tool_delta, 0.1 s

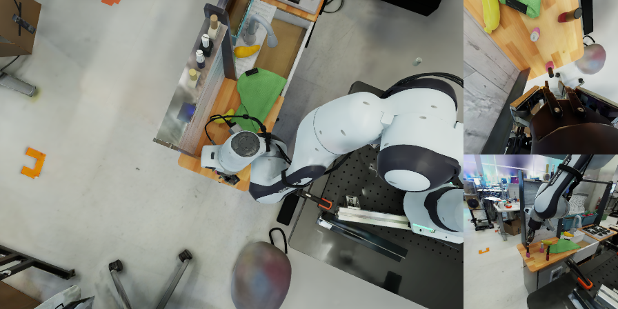R -44 1140 -1, -23 95 -21, 65 0 -76, 27. Camera 1259, 0 100 5, 100 0 0

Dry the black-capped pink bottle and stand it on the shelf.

R504498514500500501519
